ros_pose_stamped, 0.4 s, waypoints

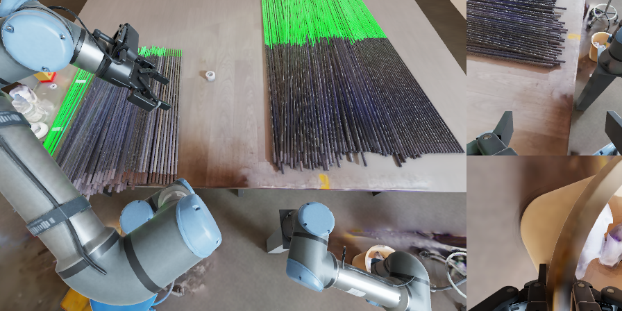R -224 -893 234, 32 -19 -93, 79 -49 37, 19. L 265 144 1342, 11 -63 -77, -98 -17 0, 87. Camera -155 -43 1789, 46 2 -89, 1 -100 -2
right_pose: {position: {x: -0.2244, y: -0.8934, z: 0.2337}, orientation: {x: 0.858, y: 0.476, z: 0.095, w: 0.165}}
right_gripper: {position: 0.0191}
left_pose: {position: {x: 0.2646, y: 0.1437, z: 1.3420}, orientation: {x: 0.720, y: -0.604, z: 0.263, w: 0.219}}
left_gripper: {position: 0.0872}

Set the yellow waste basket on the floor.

right_pose: {position: {x: -0.2244, y: -0.8954, z: 0.2317}, orientation: {x: 0.859, y: 0.476, z: 0.094, w: 0.166}}
right_gripper: {position: 0.0002}
left_pose: {position: {x: 0.2645, y: 0.1428, z: 1.3424}, orientation: {x: 0.721, y: -0.603, z: 0.262, w: 0.217}}
left_gripper: {position: 0.0873}
